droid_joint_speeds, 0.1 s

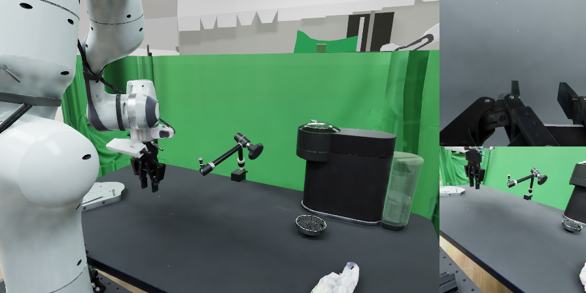R joints -3 13 29 -140 -14 153 38, 433 229 113, 2 0 -100, 2 100 0, 42. Camera -171 -431 505, 81 51 -28, 54 -84 0

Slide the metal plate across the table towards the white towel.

[0.27, 0.21, -0.02, 0.29, -0.15, -0.11, 0.34, 0.50]
